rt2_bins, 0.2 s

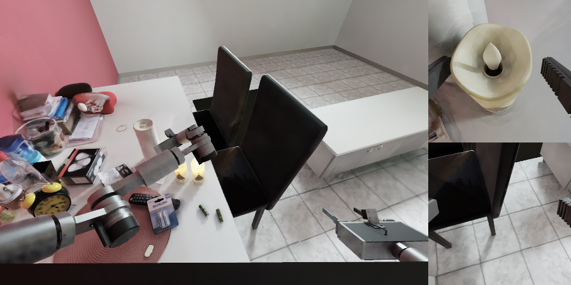R 394 -387 123, 78 3 -62, 2 -100 -2, 92. L 708 204 99, 52 49 -70, 68 -73 0, 68. Base. Camera 143 -2 674, 71 0 -71, 0 -100 -1

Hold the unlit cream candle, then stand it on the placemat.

0 128 128 128 128 128 128 0 129 128 126 127 128 128 66 128 128 128
